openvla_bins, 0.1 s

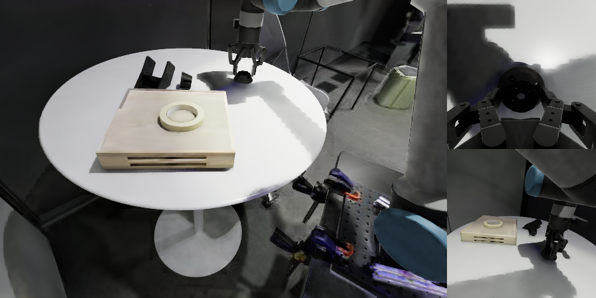R 77 -286 794, -6 74 67, 99 -1 10, 54. Camera 388, 7 -72 -69

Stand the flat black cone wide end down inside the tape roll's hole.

119 131 110 124 128 128 43
